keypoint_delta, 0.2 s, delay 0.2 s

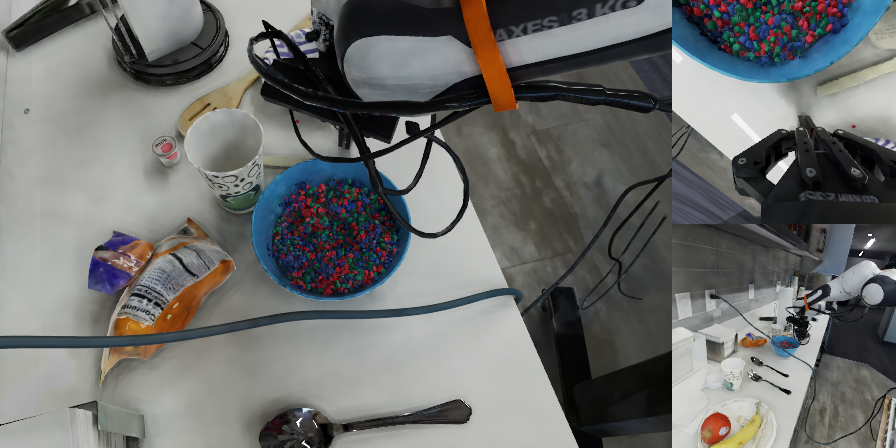R 19 519 395, -1 100 0, -92 -1 39, 7. Camera 539, 1 89 46, 100 -1 0

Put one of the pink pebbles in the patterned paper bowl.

R487441548488501519498500503
